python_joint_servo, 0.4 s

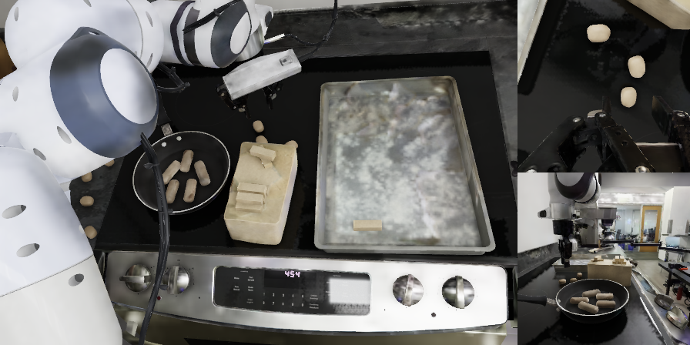R joints 25 50 -28 -86 28 131 -42, 711 31 84, 1 -1 -100, -48 88 -2, 46. Camera -4 -208 872, 56 22 -80, 14 -98 -17
arm.servo_j([0.440, 0.873, -0.489, -1.509, 0.481, 2.286, -0.726])
arm.gripper.move(0.046)

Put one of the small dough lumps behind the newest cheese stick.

arm.servo_j([0.408, 1.016, -0.463, -1.361, 0.516, 2.271, -0.662])
arm.gripper.move(0.047)
